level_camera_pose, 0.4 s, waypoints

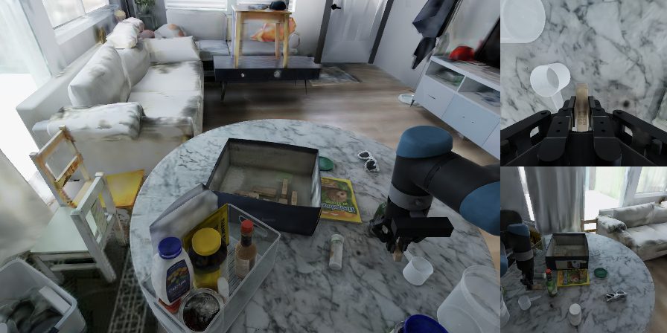R 367 504 358, 21 98 -4, -97 21 13, 14. Camera 585, 3 62 78, 100 -4 0
R592626340521598496403521513014

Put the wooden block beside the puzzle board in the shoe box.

R578586352521598496403521515000
